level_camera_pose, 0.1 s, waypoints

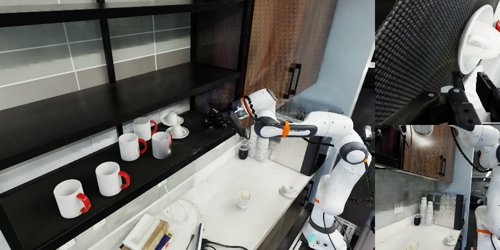R 89 585 1073, -82 55 18, -57 -82 -9, 21. Camera 1307, 0 48 88, 100 0 0
R522646518418555518443418491021

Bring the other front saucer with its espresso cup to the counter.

R520648519419555518442419491020
